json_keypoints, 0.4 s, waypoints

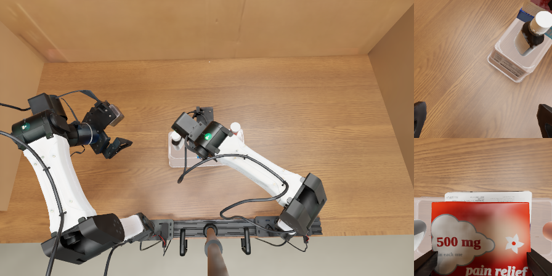R 303 26 183, 42 1 -91, 3 -100 1, 62. L 295 286 275, 36 -48 -80, -79 -62 1, 95. Camera 52 27 912, 32 -1 -95, -3 -100 0
{"right": {"points": [253.2, 25.5, 291.9, 301.7, 67.5, 182.4, 304.3, -14.6, 182.9]}, "left": {"points": [252.0, 343.5, 370.7, 250.0, 250.7, 275.4, 340.4, 321.3, 273.8]}}

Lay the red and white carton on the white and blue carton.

{"right": {"points": [253.5, 24.9, 291.6, 303.1, 64.1, 182.3, 305.2, -14.5, 183.4]}, "left": {"points": [252.2, 343.8, 370.5, 250.1, 250.8, 275.4, 340.6, 321.4, 273.7]}}
